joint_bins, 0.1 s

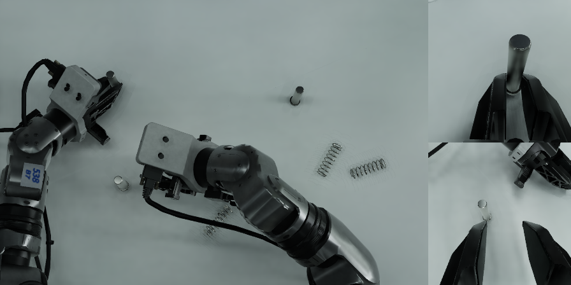R joints -50 -14 34 -15 11 67 41, 256 77 102, 13 74 -66, 98 -20 -4, 31. L joints -33 36 -10 28 -19 15 -33, 383 148 29, 70 -53 -48, -60 -80 0, 12. Camera 111 -13 969, 20 1 -98, 5 -100 0

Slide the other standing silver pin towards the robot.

129 128 130 129 127 126 127 99 127 127 128 132 129 125 127 0
